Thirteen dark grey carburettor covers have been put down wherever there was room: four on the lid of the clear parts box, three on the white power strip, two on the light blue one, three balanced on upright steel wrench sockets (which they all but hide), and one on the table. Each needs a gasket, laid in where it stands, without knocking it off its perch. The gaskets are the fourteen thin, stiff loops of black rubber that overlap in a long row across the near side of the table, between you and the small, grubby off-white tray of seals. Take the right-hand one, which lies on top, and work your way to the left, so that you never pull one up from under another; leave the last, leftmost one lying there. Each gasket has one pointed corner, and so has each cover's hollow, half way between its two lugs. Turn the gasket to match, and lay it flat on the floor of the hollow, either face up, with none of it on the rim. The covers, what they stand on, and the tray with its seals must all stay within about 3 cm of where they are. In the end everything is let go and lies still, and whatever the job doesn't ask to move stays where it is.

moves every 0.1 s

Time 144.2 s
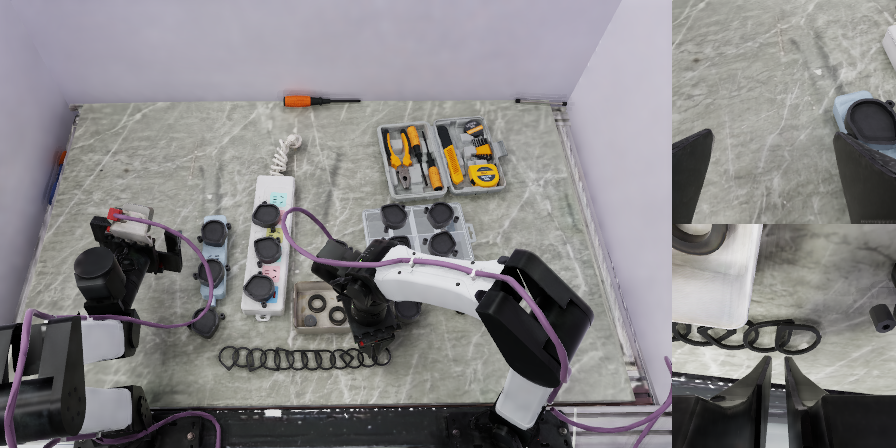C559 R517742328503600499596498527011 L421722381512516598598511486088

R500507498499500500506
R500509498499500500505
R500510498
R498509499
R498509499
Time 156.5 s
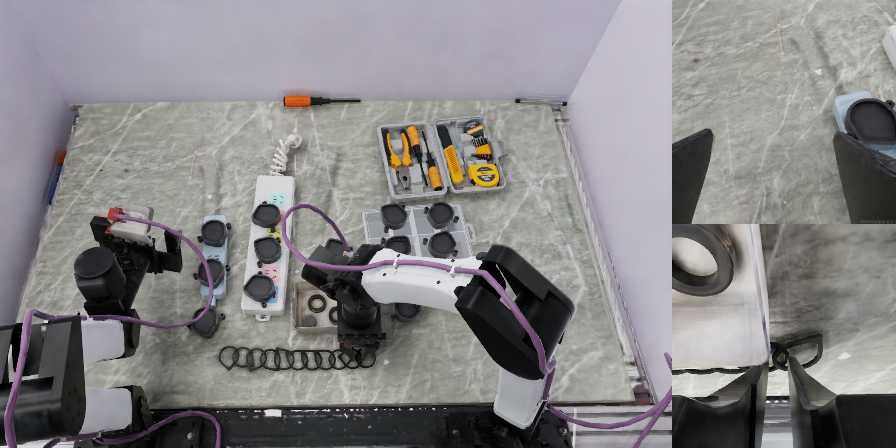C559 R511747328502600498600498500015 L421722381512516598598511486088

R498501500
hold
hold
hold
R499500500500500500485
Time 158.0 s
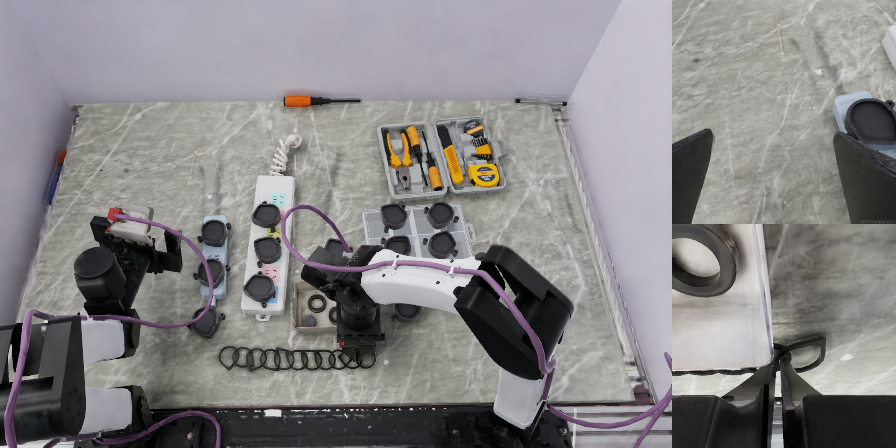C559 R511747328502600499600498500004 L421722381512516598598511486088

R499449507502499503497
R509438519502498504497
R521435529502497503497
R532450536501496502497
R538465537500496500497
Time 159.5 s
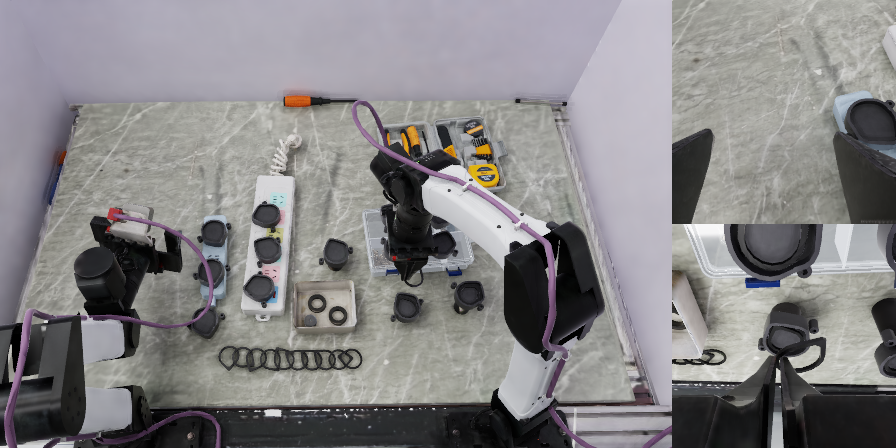C559 R533726360500600501600500504004 L421722381512516598598511486088

R528494535500494503497
R520493524500494503497
R518493523500494503497
R517493522499493503497
R518493526500493504497
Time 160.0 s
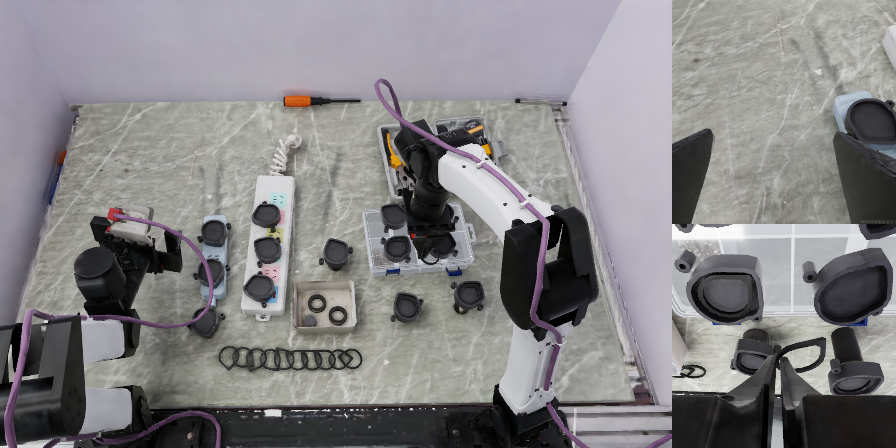C559 R541726370500600502600500508004 L421722381512516598598511486088

R519494525500494504497
R516494517499495504497
R511493513499495503497
R509493511499495503497
R508493510499496504497
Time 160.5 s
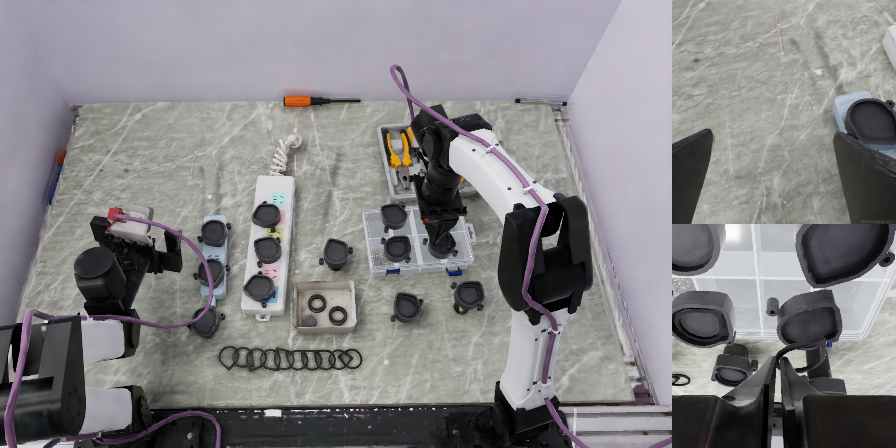C559 R546726377500600502599500511004 L421722381512516598598511486088

R507493508500497504497
R505496505500498504497
R503499502500498504497
R500502502500498504497
R500505502500499504497
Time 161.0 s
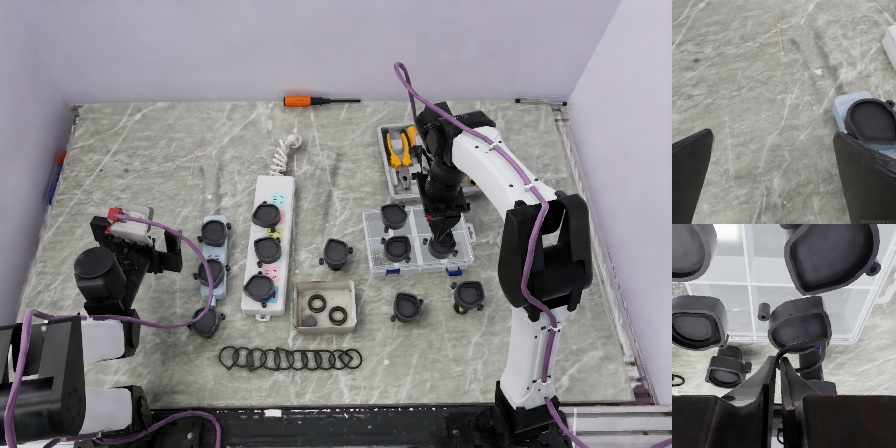C559 R548726379500600502599500512004 L421722381512516598598511486088

R500507501500499504497
R500506501499499504497
R500504500499499503497
R500502501500499504497
R500500501500499504497
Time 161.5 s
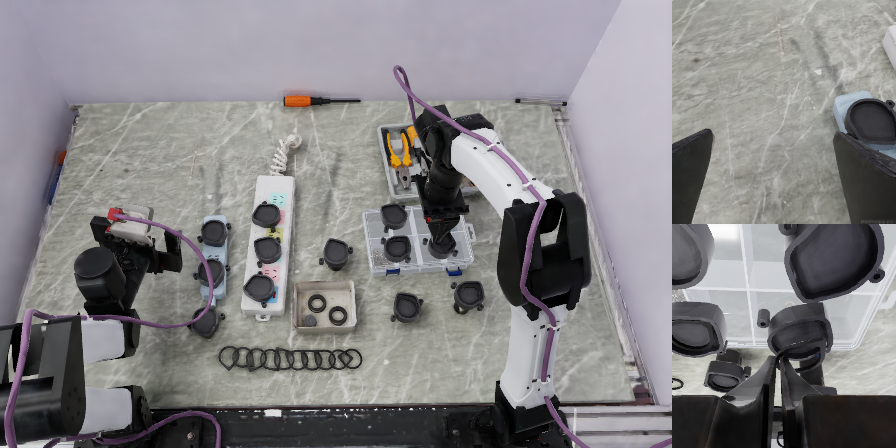C559 R548728379500600501599500512004 L421722381512516598598511486088

R501500502500499504497
R500499501500499504497
R500499501500499503497
hold
hold
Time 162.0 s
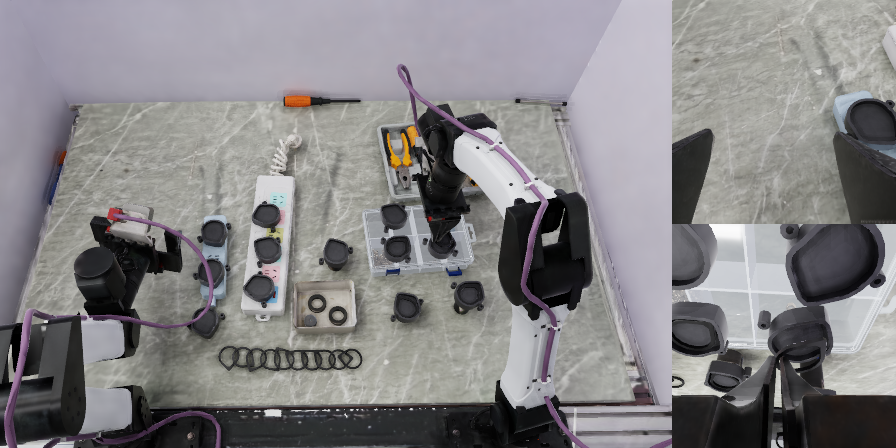C559 R548728379497600501599503513004 L421722381512516598598511486088

hold
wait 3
R501503499499500499497
R501506499
R501509498497500499497
R501511498496500499497
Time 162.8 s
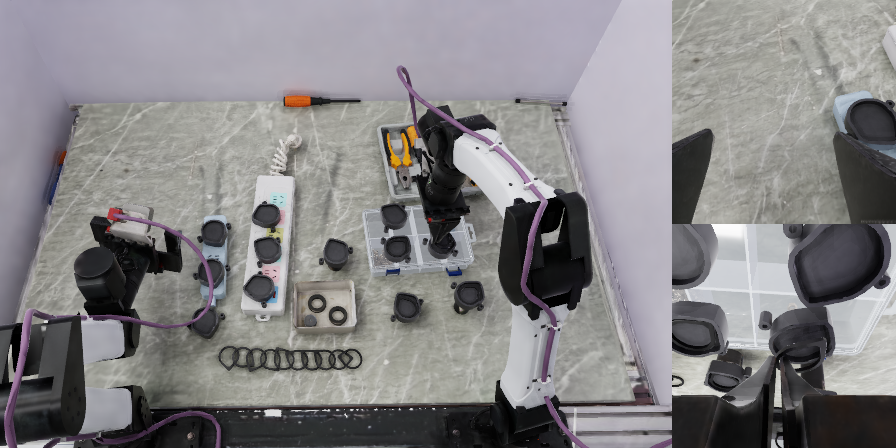C559 R547729379497600500599503513004 L421722381512516598598511486088

R501512499496500499497
R501510499496500499497
R500506499
R500503500
hold
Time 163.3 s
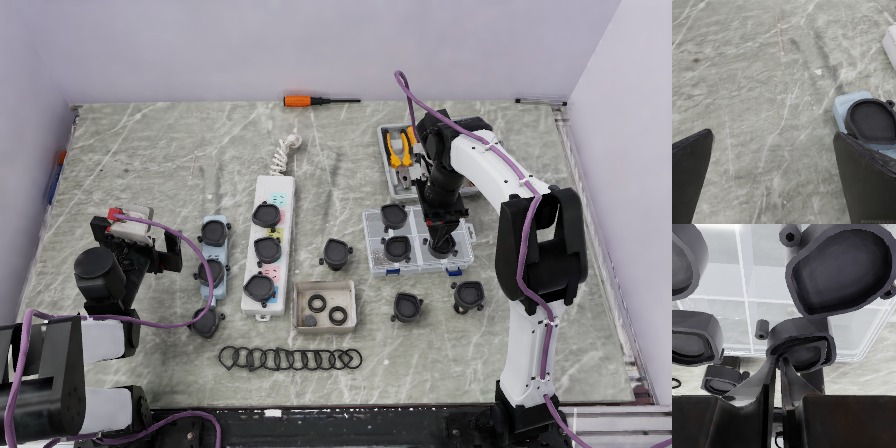C559 R548732378497600497599503513004 L421722381512516598598511486088

hold
hold
hold
hold
hold
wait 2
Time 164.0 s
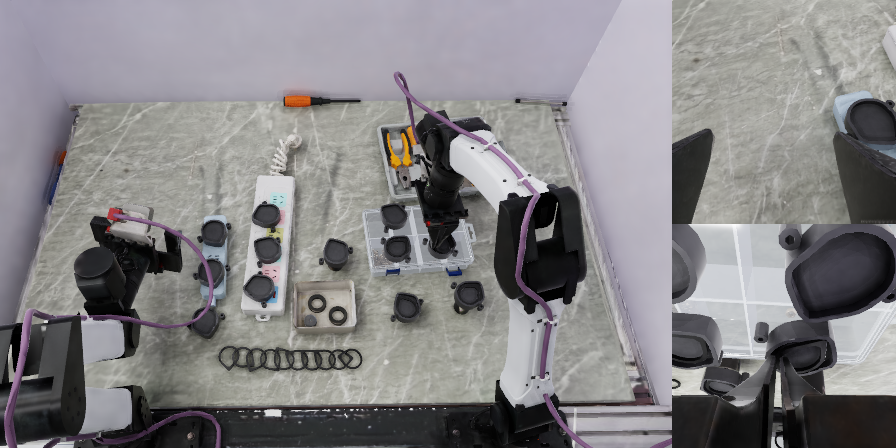C559 R548732378498600496599503513004 L421722381512516598598511486088

R499498501500500500514
R500498500500500500507
R500499500500500500505
hold
hold
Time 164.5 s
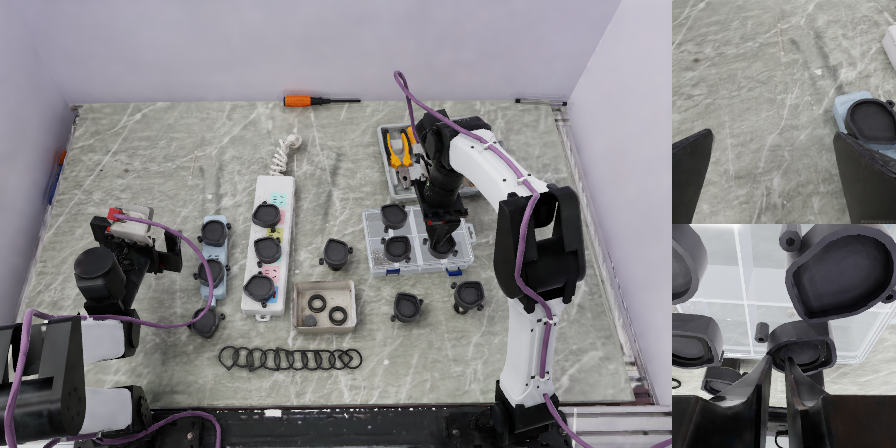C559 R548732378498600496599503513010 L421722381512516598598511486088

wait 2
R500489500501500500500
R499477501502500500500
R492474492503498500500
R484475482503496500500
R478481468502494500500
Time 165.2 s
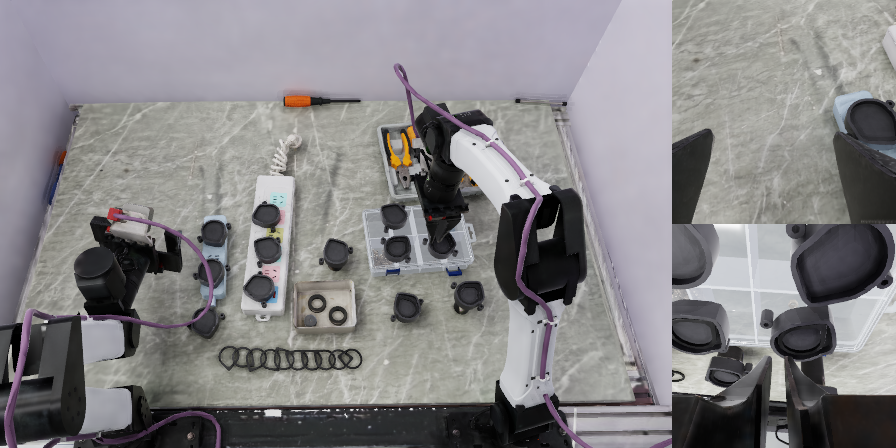C559 R547729379498600497599503514010 L421722381512516598598511486088

R470484459502492499500
R469487458501493499500
R470491459502494499500
R472494461502496499500
R473495461502496499500
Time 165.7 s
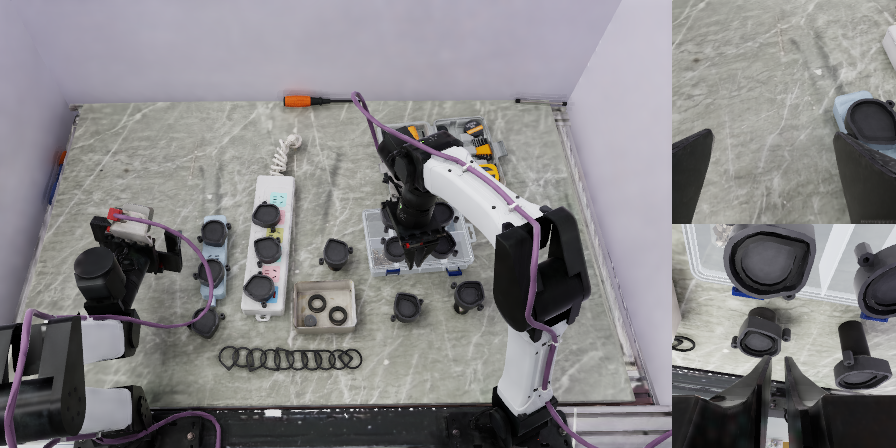C559 R534725362499600495596502528010 L421722381512516598598511486088

R471495464503496500500
R470495465504496500500
R471496465504497500500
R471496464505497501500
R471496465505497501500
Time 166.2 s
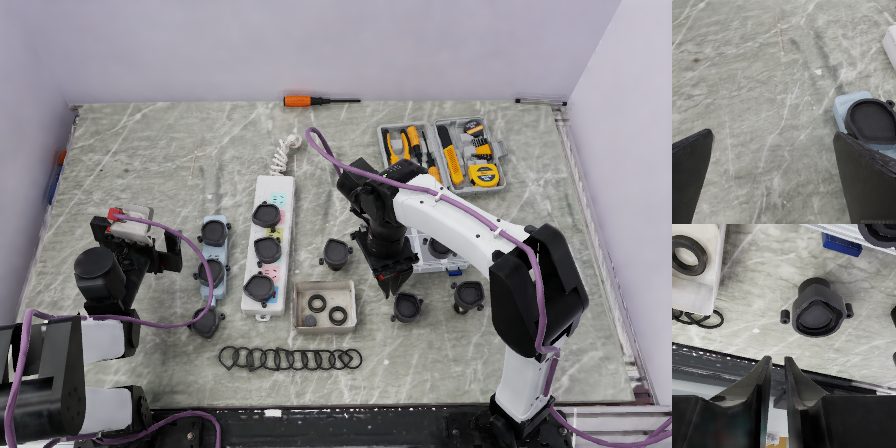C559 R523725347500600494593502537010 L421722381512516598598511486088

R473497467505497501500
R472498467505496501500
R472501466504495500500
R479501473504497500500
R479505474504496500500
